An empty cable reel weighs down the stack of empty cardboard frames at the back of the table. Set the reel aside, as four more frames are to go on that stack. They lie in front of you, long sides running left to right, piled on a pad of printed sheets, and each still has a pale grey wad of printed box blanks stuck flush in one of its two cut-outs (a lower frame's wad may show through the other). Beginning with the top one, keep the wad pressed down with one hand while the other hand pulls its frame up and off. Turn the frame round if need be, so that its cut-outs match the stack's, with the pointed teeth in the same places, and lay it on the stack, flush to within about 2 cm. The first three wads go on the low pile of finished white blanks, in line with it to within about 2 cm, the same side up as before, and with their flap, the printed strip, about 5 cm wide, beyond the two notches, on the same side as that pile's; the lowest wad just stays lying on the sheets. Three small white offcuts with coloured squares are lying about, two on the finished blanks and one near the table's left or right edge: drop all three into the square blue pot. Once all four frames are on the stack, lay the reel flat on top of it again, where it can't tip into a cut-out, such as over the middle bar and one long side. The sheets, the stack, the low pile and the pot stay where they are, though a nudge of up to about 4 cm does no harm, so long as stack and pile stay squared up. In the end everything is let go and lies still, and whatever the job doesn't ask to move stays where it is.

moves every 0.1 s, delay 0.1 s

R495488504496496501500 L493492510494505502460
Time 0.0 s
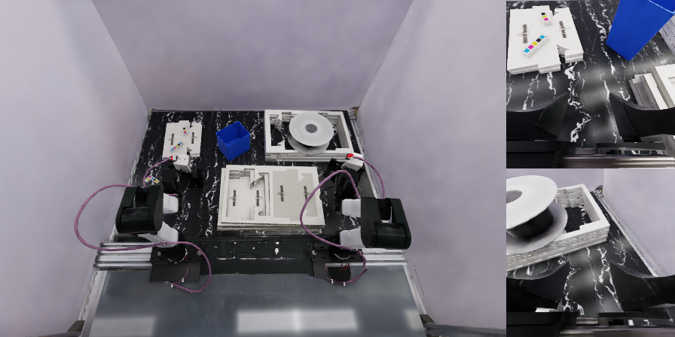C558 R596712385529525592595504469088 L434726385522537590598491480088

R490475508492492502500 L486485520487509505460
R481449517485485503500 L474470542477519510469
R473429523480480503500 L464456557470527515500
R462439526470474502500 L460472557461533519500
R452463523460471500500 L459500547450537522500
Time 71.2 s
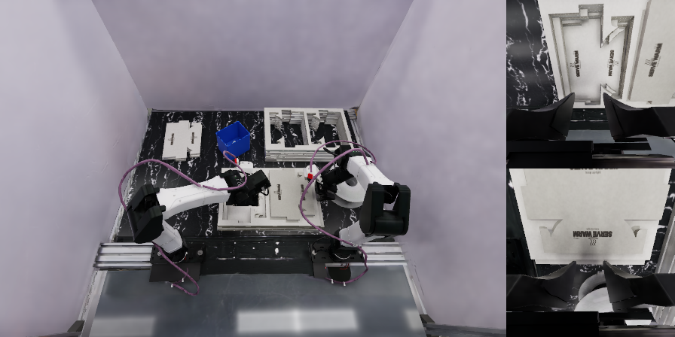C558 R564717355443582498499502600060 L489708343499588548600502498062

R494504506
R486503504
R479502504
R472501503
R468500505502503499500
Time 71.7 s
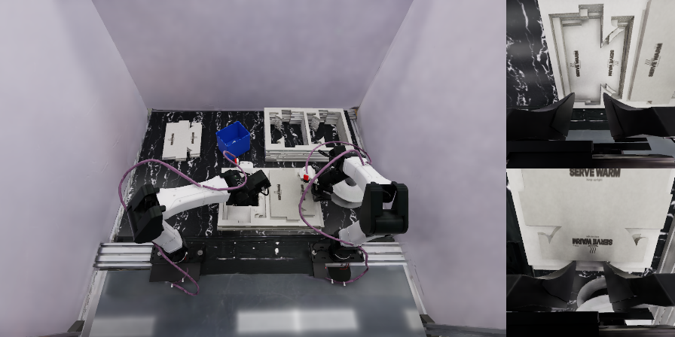C558 R560719355444583497497502600060 L489708343499588548600502498062

R462499504502503500500
R458499503501503501500
R461498503501504501500
R465498505502505501500
R473498507502505501500
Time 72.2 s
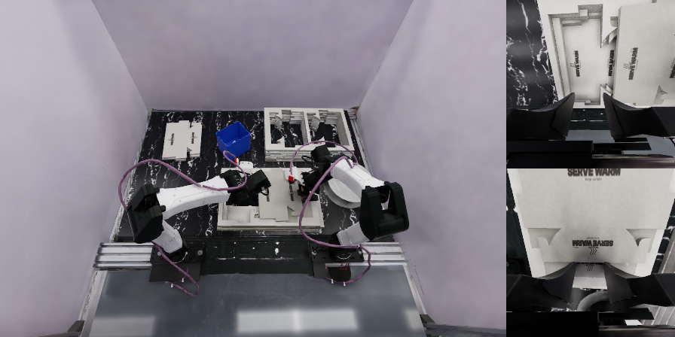C558 R547719354445583495495503600060 L489708343499588548600502498062

R480498508503506501500
R495489509503505500500
R507481510503505500500
R526464516504510499494 L513499500
R541448522505516498494 L526500499
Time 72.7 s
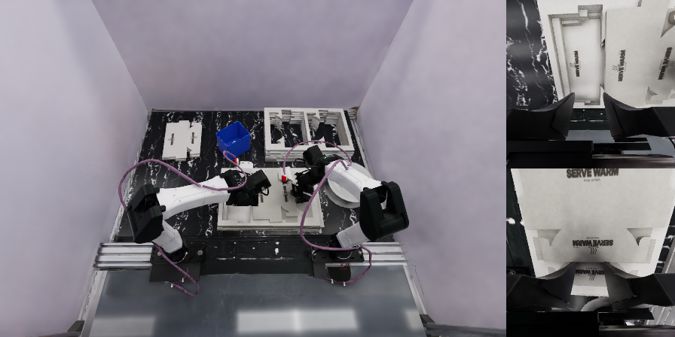C558 R542718354445583495498505600059 L489708343499587548600502498062

R556442531505527495495 L550499498
R564445533503535492500 L568497498
R561457528500536491500 L576495498501498499500
R556466524497536491500 L575495498501496500500
R541476516497528492500 L569495499501496501500
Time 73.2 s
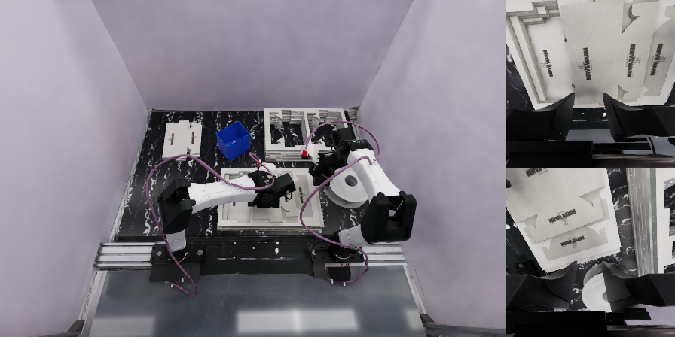C558 R562700366450585517532500595054 L513709341502588547600500496062

R531484513497522494500 L564496499502496503500
R520492508497514495500 L544500499502496504500
R514495506499510496500 L526505498502496505500
R510496506500507496500 L503507499501497506500
R508495507502506497500 L494504502501497506500
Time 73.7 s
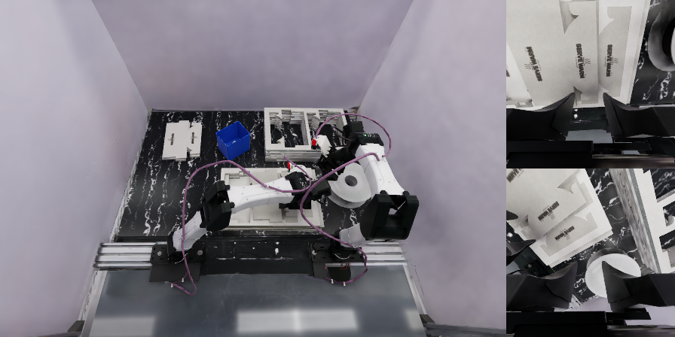C558 R570696367457588521549503587054 L538711340504588547600497498062

R508495508502505497500 L493500503502498504500
R508495508502504497500 L495498504502499503500
R507495508503503497500 L496498504502499503500
R505496506502503498500 L496498504502499503500
R503499504 L496498504502499502500
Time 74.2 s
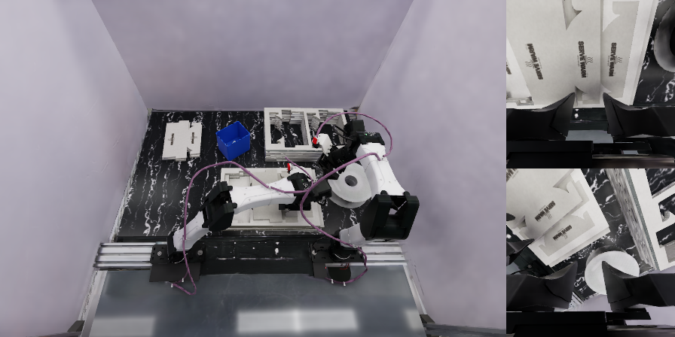C558 R571695368459588523552502585054 L537712340501588547600499499062

R501499503 L496498504502499502500
R501499503 L497498504
R500499503 L497498503
R500499503 L498499502
R499500502
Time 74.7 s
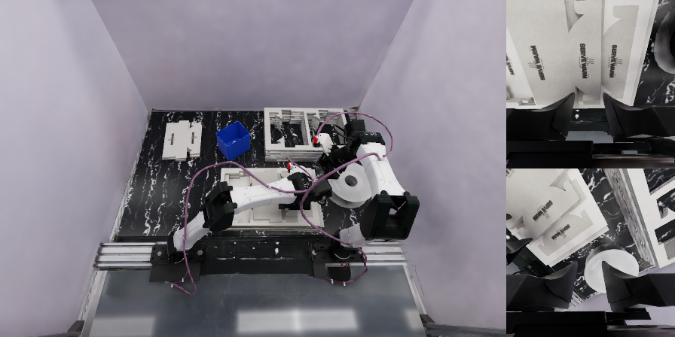C558 R572695369461589524554501584054 L537711340500588548600501500062

hold
hold
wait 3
L503508497
L507515493500499501500
L507522493
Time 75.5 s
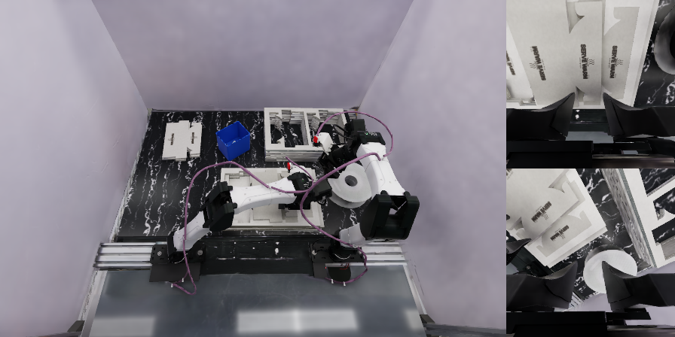C558 R572694369461588525554500584054 L536711341499587549600501500062

L508527492500498501500
L507524494
L505522497
L503519499
L503516499
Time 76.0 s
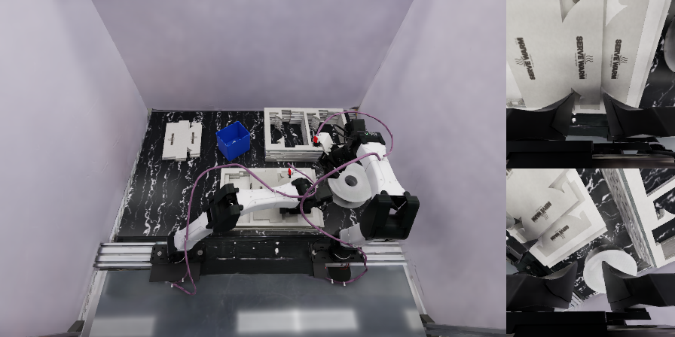C558 R572694369461588525554500584054 L538718339497588548600502502062

L503510499
L502508499
L501508499
L500507499
L500507498
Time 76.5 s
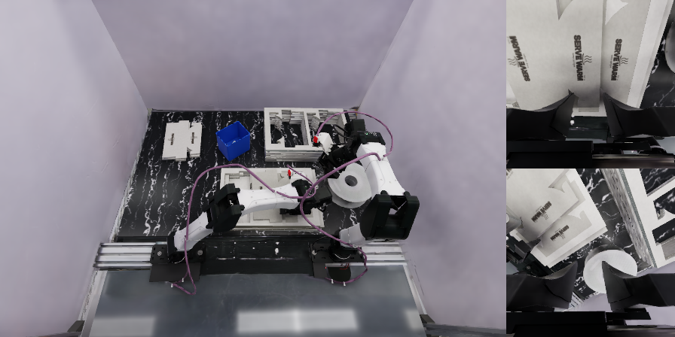C558 R572694369461588525554500584054 L538720339498587548600501503062

L500506498
L501503499
L501502499
L501502499
L500502499
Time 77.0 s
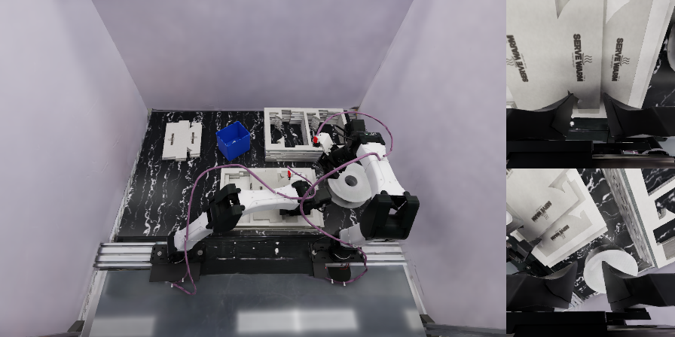C558 R572695369461589525554501584054 L538721339497587549600501502062

hold
L500502499
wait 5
L500501499499500500460
L500501499499500500460
L498501499499500501460
L497501498499500502463
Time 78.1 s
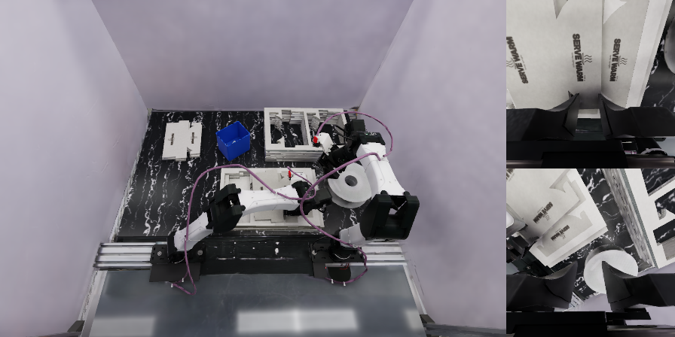C558 R572695369460588525554501584054 L539721339499587550600500502038

L497501498499500501463
L497501499499500501463
L498492499500500501490
L498483499502501501490
L498466499505501501490
L498449499508500501490
L498442500509500501490
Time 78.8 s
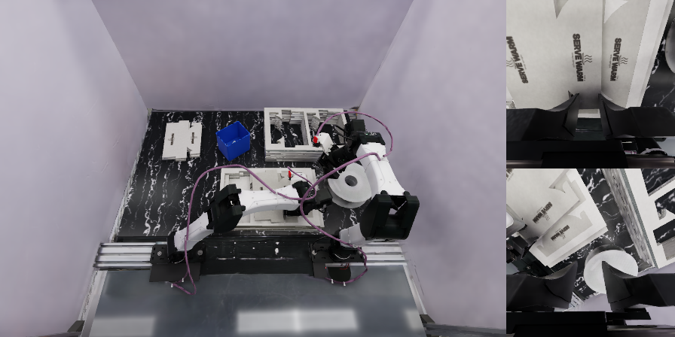C558 R572695369460588525554501584054 L539720338497587549600502503038

L499438504511500499490
L495451509511500499490
L491465513510499501490
L491474514509499501490
L494475515509499499490
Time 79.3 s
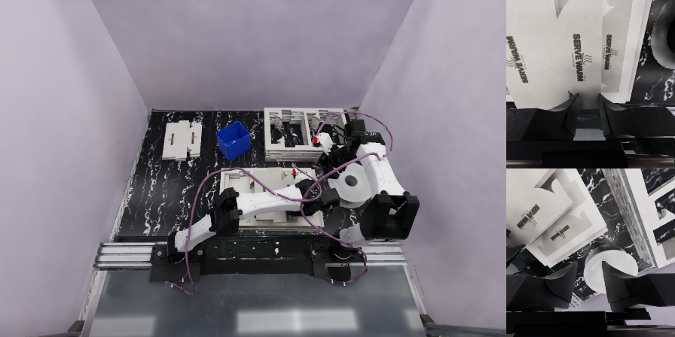C558 R572695369460588525554501584054 L540711335497587550600502501038

L497473515510499498490
L499473516510499497490
L499473514509499497490
L499477513508499497490
L498484508506500498490
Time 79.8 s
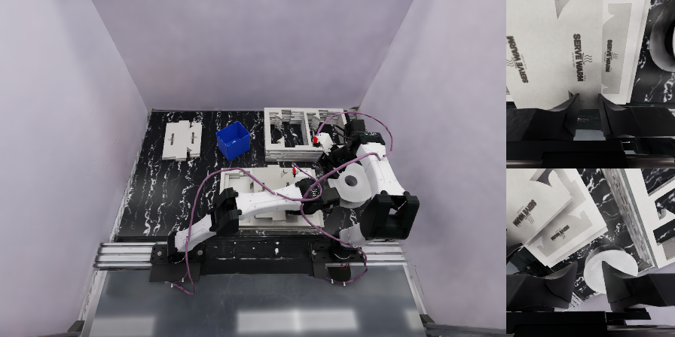C558 R572695369460588525554501584054 L539708337497584554600503502038

L498489505504500499490
L499490502
L499491501
L499492499
L500494499
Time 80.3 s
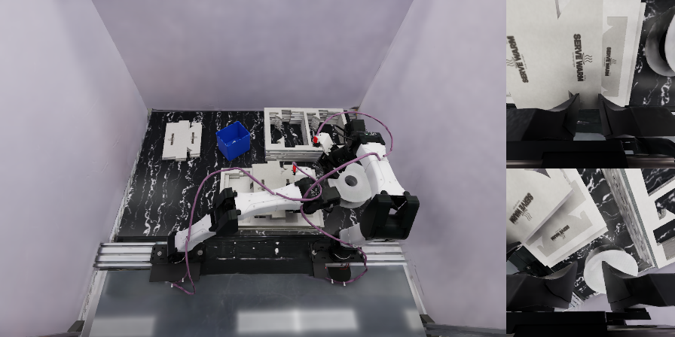C558 R572695369460588525554501584054 L539706338497582557600502502038

L500498499
L500503500
L500506499
L500506499
L500506499
L500506499
L500506499
L500506499
L500506500
L500505500
L500505499
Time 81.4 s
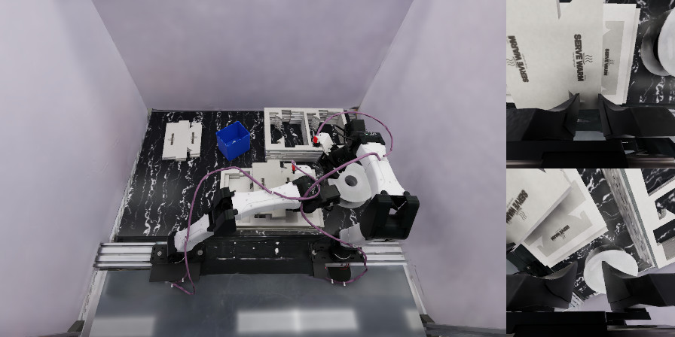C558 R572695369460588525554501584054 L539703338498582558600500502038

L501504499
L501504499
L501504500
L501504500
L494495505
L488486509
L475468518
L464449528500499499490
L452435535
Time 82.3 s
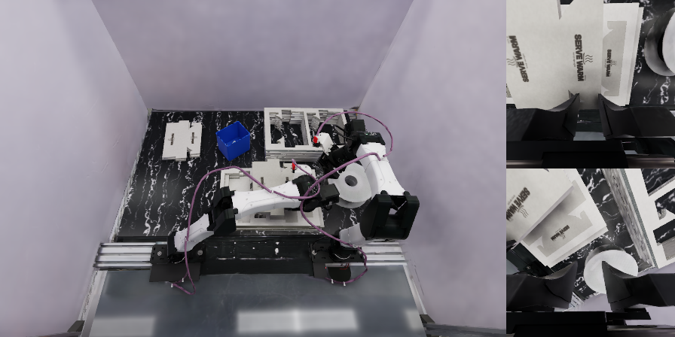C558 R572695369460588525554501584054 L537703341497582557600503501038

L445426537501499497490
L441431538502500496490
L440441537501501497490
L438457538501501498490
L440468541500502498490
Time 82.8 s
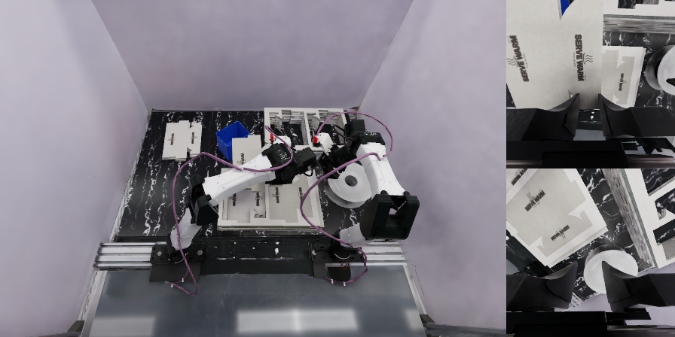C558 R572695369460588525554501584054 L517682357494580559600503505038

L442477542500503497490
L447478545502503494490
L450480547503504492490
L452480548505505491490
L454482549506505491490
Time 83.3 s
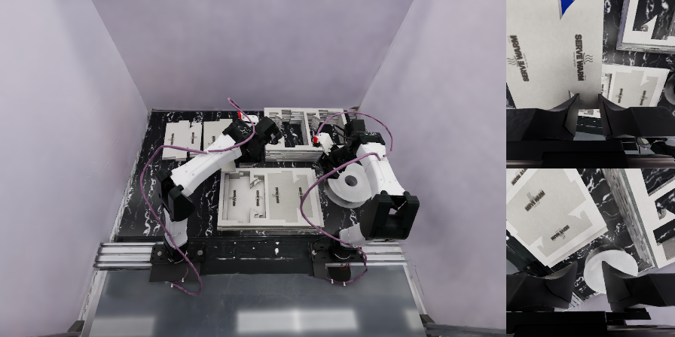C558 R572695369460588525554501584054 L490678374489582557599507509038

L456484550507506491490
L459486550508506491490
L461488551509507491490
L463489551510507491490
L464490552511507491490
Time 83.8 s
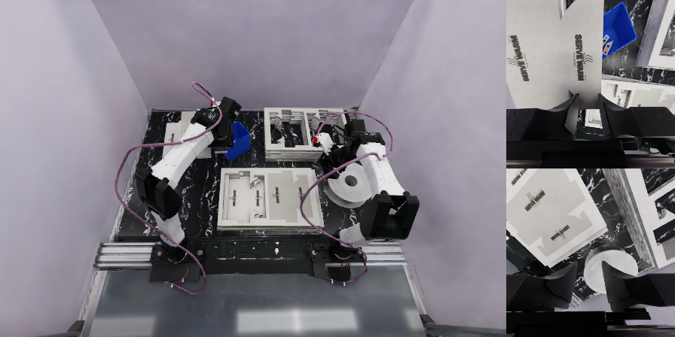C558 R572695369460588525554501584054 L466680390488583555599507510038

L466492552512507491490
L468496553513507491490
L471504552513507492490
L474511553513507492490
L479520552513507493490
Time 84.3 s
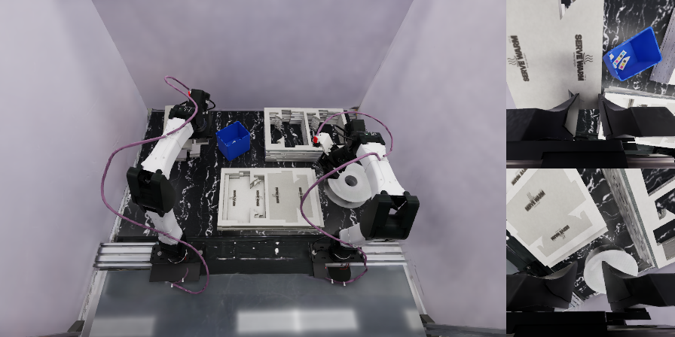C558 R572695369460588525554501584054 L446684403490582556599505510038

L482525552513507493490
L484528551513506493490
L485526552515506493490
L486525551516505494490
L487524550516505494490
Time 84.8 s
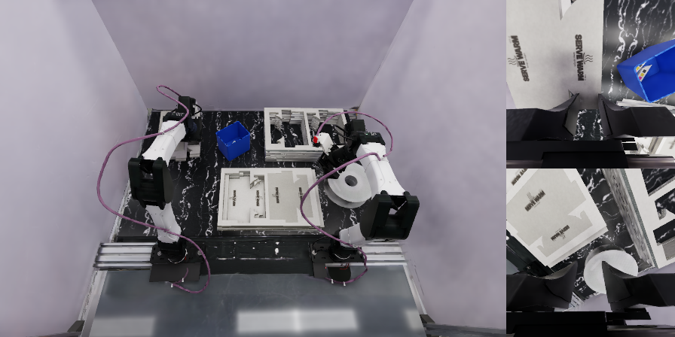C558 R572695369460588525554501584054 L434701412491583554599504509038

L494524544516505494490
L499523540515505494490
L504522534514504494490
L507521531513504494490
L507515529512503494490
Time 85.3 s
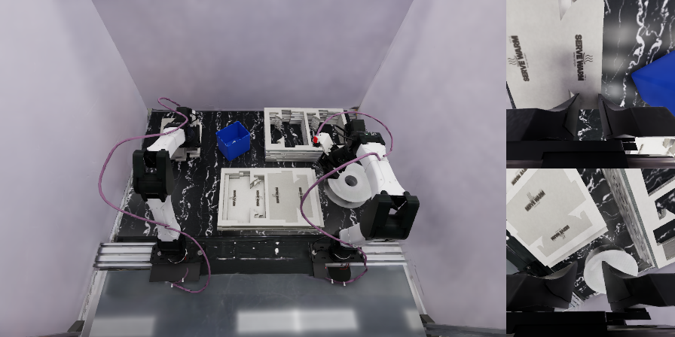C558 R572695369460588525554501584054 L429719416492584554600504508038

L506511527511502495490
L505505525510502495490
L505502524510502495490
L504500521509501495490
L503502518508501496490
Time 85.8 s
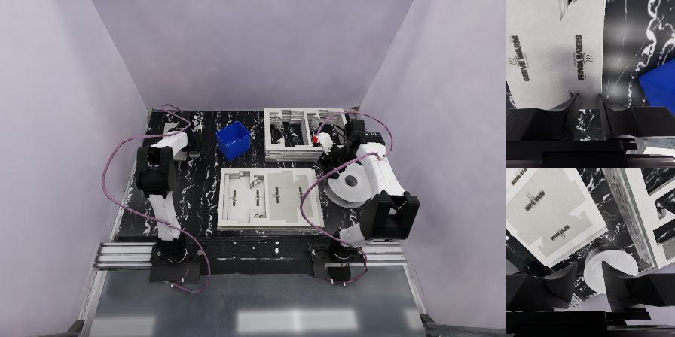C558 R572695369460588525554501584054 L430727417492585553600504507038

L503501516507501496490
L503499516507501496490
L503499515507501496490
L503498515507501496490
L503498515507501496490
L503498515507501496490
L503498515507501496490
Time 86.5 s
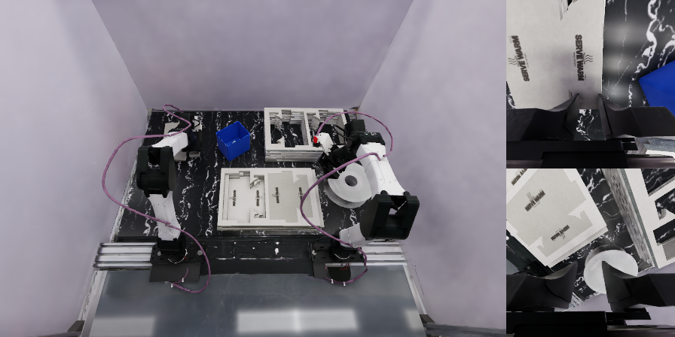C558 R572695369460588525554501584054 L430727418493584554600504508038

L503498514506501496490
L504498512505501497490
L504498509504501498490
L503498507503501499490
L503498506
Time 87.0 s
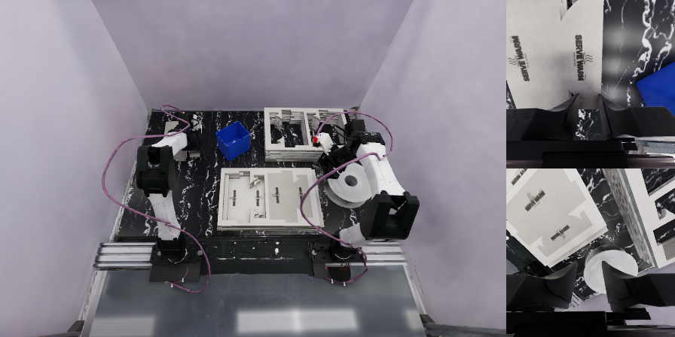C558 R572695369460588525554501584054 L430727420495582557600501507038

L503498504
L503498503
L502498503
L502498502
L502498501
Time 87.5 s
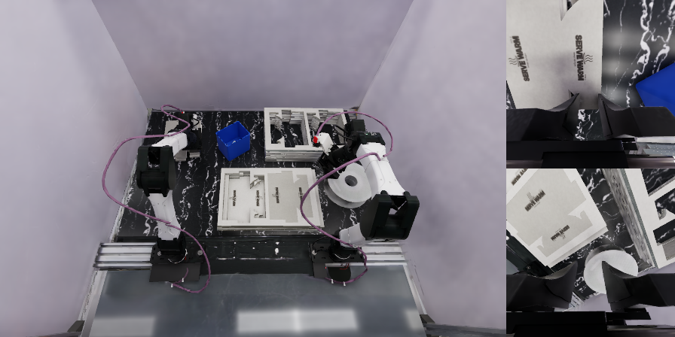C558 R572695369460588524554501584054 L430727421495581558600501507038

L501498501
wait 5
L500499500500500500523
L500499500500500500523
L500499500500500500522
L500501497
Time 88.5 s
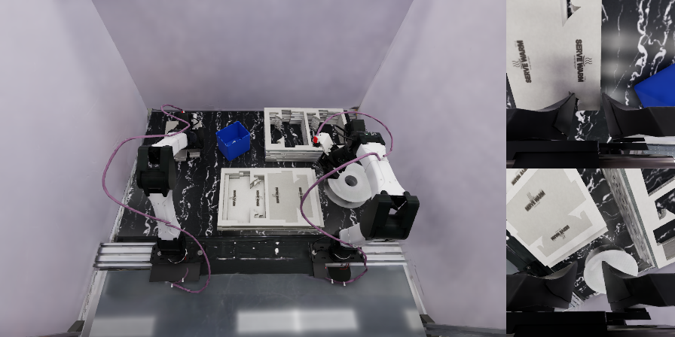C558 R572695369460588524554501584054 L430727423496580560600500507058

L500502494
L500502494
L500502494
L500495495
L500488496
L500474498
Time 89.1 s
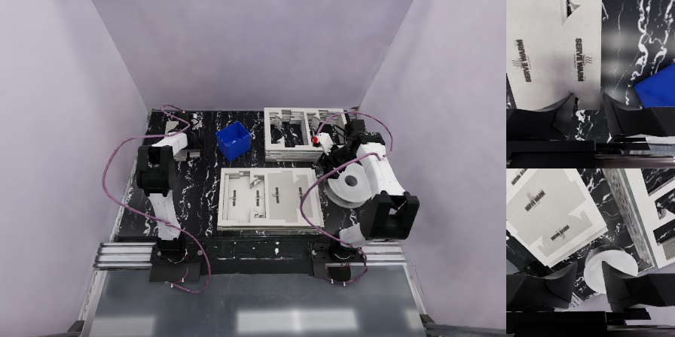C558 R572695369460588524554501584054 L430727422496581559600501506060

L500462500
L510455489501503499470
L519452477502507499470
L535460457503514499478
L550472442503521500500
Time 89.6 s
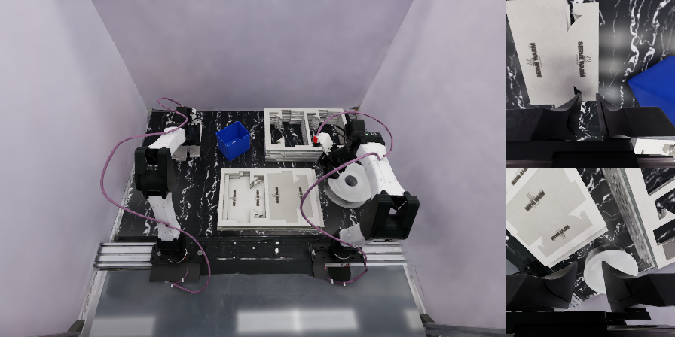C558 R572695369460588524554501584054 L431716420496581558600501505030

L561491430501526499500
L564499432501527499500
L563500438503527498500
L562497441504526497500
R488502503501497501500 L564495443505526497500
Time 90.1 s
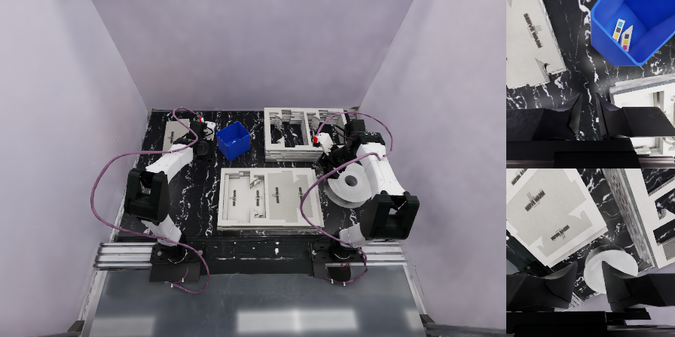C558 R572695369460588524554501584054 L453712395513581557597502475030

R475505506501493502500 L565495444505526496500
R451511512502488504500 L567497445504526496500
R432516517503484506500 L567499446503525497500
R421521522503483508500 L567501447502525497500
R418522525503483509500 L567501448502524497500
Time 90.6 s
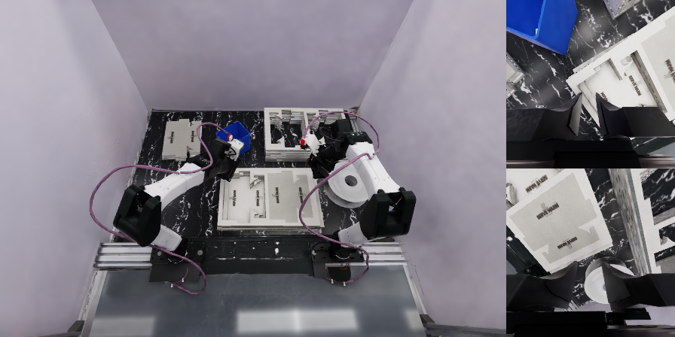C558 R558697370455587519540500592054 L479710373535578552582502443030

R418520528503484509500 L565502449502522497500
R417517530504484510500 L565501451502521496500
R415511532505484511500 L565502454501520496500
R415508533506484512500 L566503457500519497500
R425506529505486511500 L561499465501516496500
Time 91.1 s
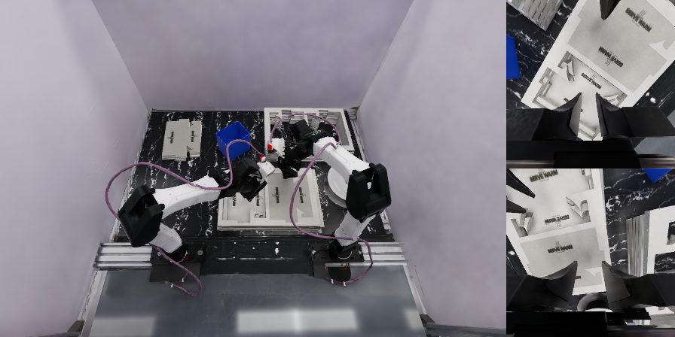C558 R528707376446584505516504599054 L504711352552577537557501418030

R434505525504488510500 L556493471502514495500
R452503518503492508500 L541491482502509494500
R464500515503494507500 L530492489501506495500
R477497510503497506500 L519495496500502496500
R485496509502498505500 L512496499500501496500
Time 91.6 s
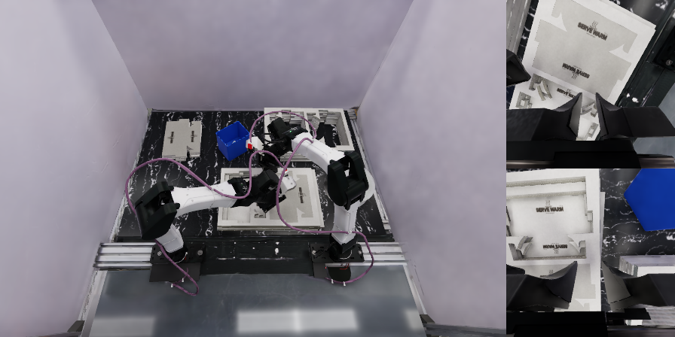C558 R509710382440580499502503600054 L520711341558576528542501409030

R489496508502499504500 L509496499500500497500
R490497507502499503500 L508496499500500497500
R490497507502499503500 L508496499500500497500
R491498507502499503500 L508496499500500497500
R492498506502499503500 L508496500500500497500
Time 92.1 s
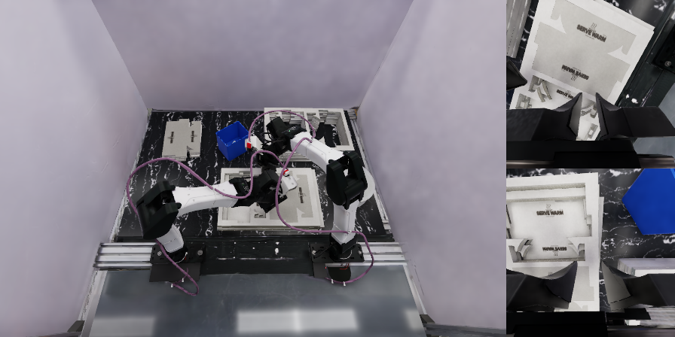C558 R507710383438579499501502600054 L521711341558576528542501409030

R494499504 L506497500
R496499502 L504499500
R498499501
hold
hold
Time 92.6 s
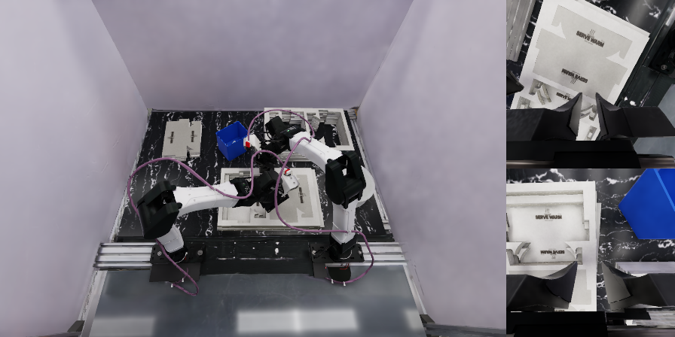C558 R505709384436577500500500600054 L522710341560575529542501409030

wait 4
R500509499 L505507502
R499518499499499499500 L512513505
R499526499 L520520509
R501534496 L526522512
R502535494 L525518511
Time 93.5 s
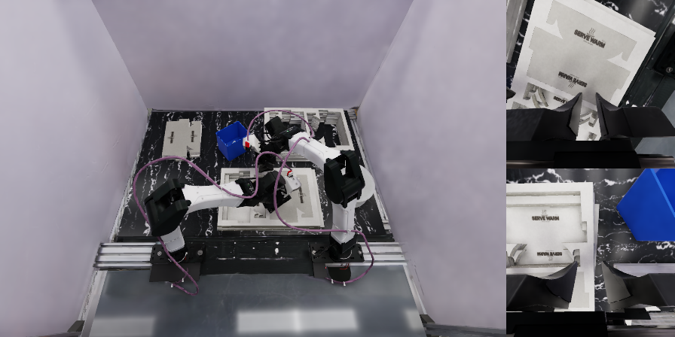C558 R504712385436577500500500600054 L525715343559576527542500409030

R502529495 L522514510502500497500
R501520497 L517510508502500497500
R501516498 L515508507502500497500
R501512497 L511509505
R502510496 L506511503
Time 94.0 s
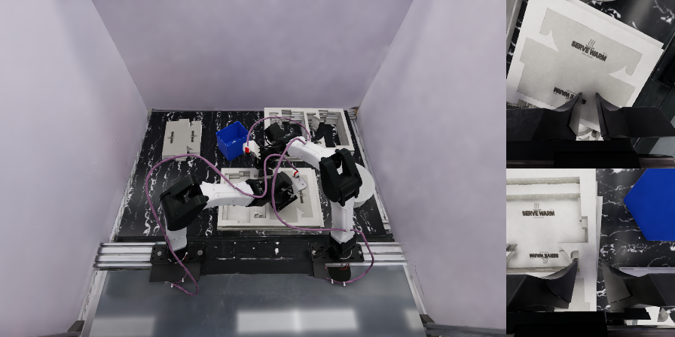C558 R504719385436577500500500600054 L533720346561574528542500409030

R503510495 L500511501
R503509494 L497511500
R503509494 L495511499499500503500
R503510494 L495511499499500503500
R503509494 L495510499499500503500
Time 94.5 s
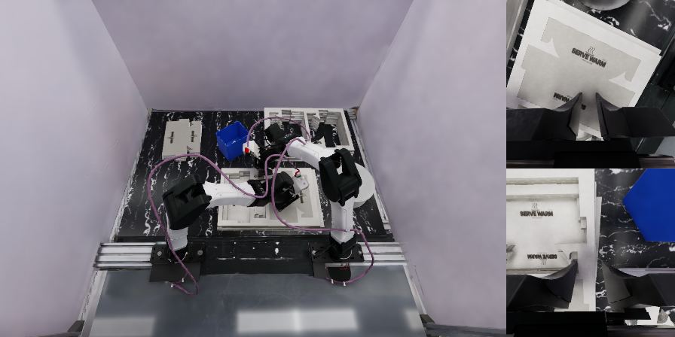C558 R504720385436577500500500600054 L535721346562573529542500409030

R502506496 L495510499499500503500
R501502498 L495510499499500503500
L495510499499500503500
L495509499499500503500
L495509499499500503500
R501499501501499500460 L495509499499500503500
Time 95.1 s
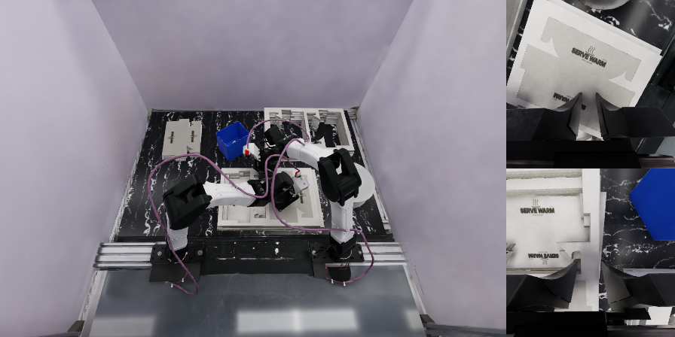C558 R505722384437578498500502600054 L535721346562573529542500409030

R501499501501499500460 L495509499499500503500
R501499501501499500460 L495509499499500503500
R501499500500499500468 L495508499499500503500
R501499500500499500468 L495508499499500503500
R501499500500499500468 L495508499499500503500
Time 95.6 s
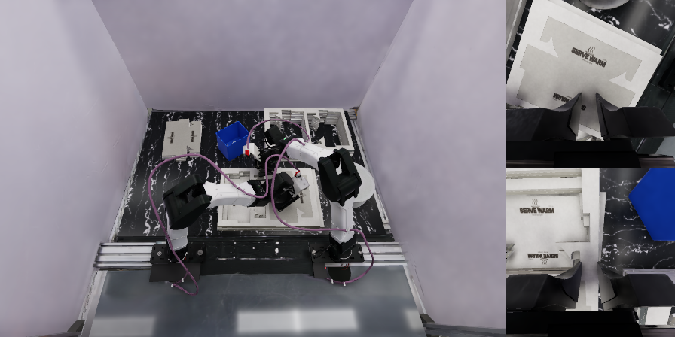C558 R505722384437578499499501600034 L535721346562573529542500409030

R500494500 L495508499499500503500
R500489500 L495508499499500503500
R500483500500499501490 L495508499499500503500
R500476500499499503490 L495508499499500503500
R500470501499500505490 L494508499499500503500
R498465501498500508490 L494508498499500504500
R497463500498501509490 L492509498499500504500
R497461501498501511490 L491509497498500505500
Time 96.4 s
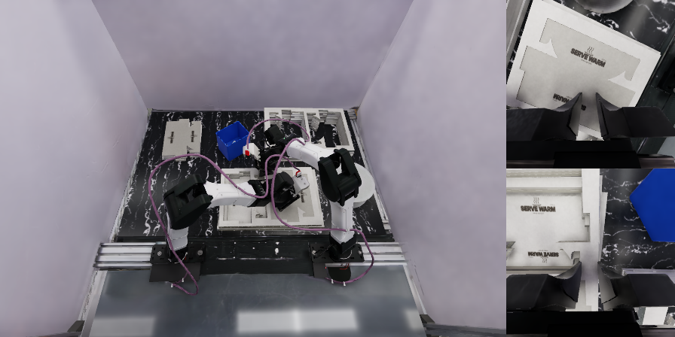C558 R505721384437578498497501600034 L536721347563572529542500409030

R497461501498501510490 L491509497498500505500
R497461500498501509490 L491509497498500505500
R497462500498501505490 L491508497498500505500
R497463500498501501490 L492508497498500504500
R497466500498501497490 L493507497499500504500
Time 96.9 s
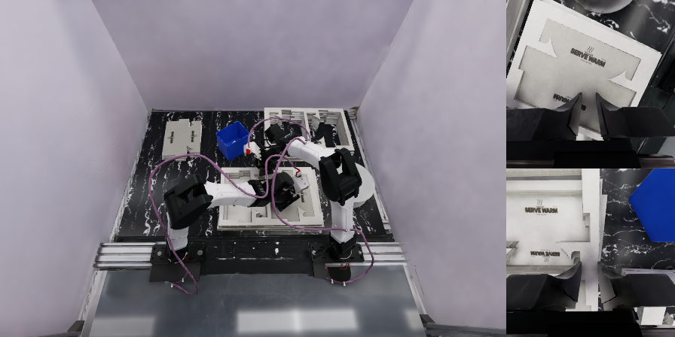C558 R505719384436577496497502600034 L536721347563572529542500409030

R498473499497502494490 L493507497499500504500
R501485497497503491490 L493506497499500504500
R502497494495503490490 L493506498499500503500
R504502492495503491490 L493506498499500503500
R504500494495503494490 L493506498499500503500
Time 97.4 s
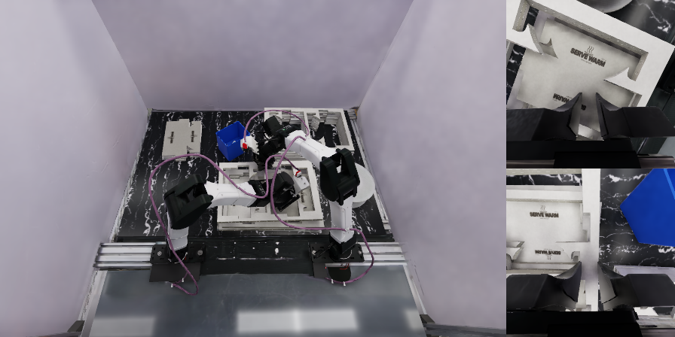C558 R504713385440580497496501600034 L536721347563572529542500409030

R504495496497504496490 L493506497499500503500
R502491498498503498490 L493506497499500503500
R501490499498503499490 L493506497499500503500
R500490499498503499490 L493506498499500503500
R500491499498503500490 L493506498499500503500
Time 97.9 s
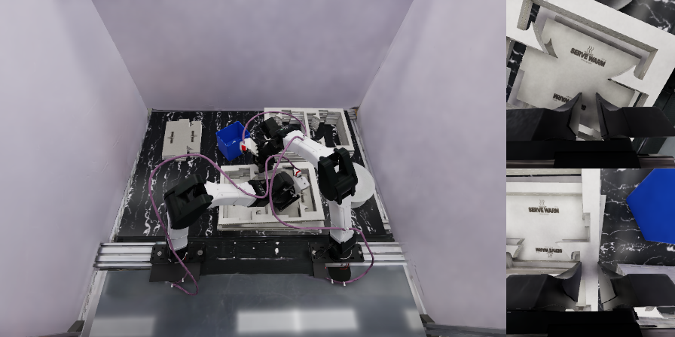C558 R505714385443582495496503600034 L536721347563572529542500409030

R500495498498503500490 L493506498499500503500
R501499497498503499490 L494506497499500503500
R501499497 L494506497499500503500
R500499499 L494506497499500503500
R500498499 L493506498499500503500
